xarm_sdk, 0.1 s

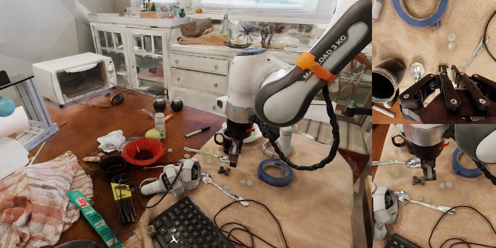R 510 9 76, 2 -2 -100, -21 98 -2, 16. Camera 362 541 538, 45 -73 -52, -85 -52 0
arm.set_servo_cartesian([509.6, 9.0, 75.6, -178.7, 0.8, -168.1])
arm.set_gripper_position(158)

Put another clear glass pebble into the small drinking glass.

arm.set_servo_cartesian([547.8, 1.0, 103.7, -179.9, 0.0, -160.9])
arm.set_gripper_position(5)
